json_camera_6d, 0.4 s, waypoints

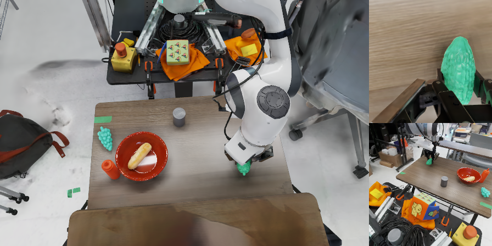R 183 116 867, 1 47 88, 100 5 -3, 39. Camera 862, 0 -45 -89
{"arm": {"position": [0.183, 0.116, 0.867], "rotation": [0.058, -0.881, 0.469, 0.998, 0.048, -0.035], "gripper": 0.039}}

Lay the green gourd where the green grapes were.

{"arm": {"position": [0.182, 0.121, 0.865], "rotation": [0.075, -0.892, 0.447, 0.997, 0.068, -0.032], "gripper": 0.000}}
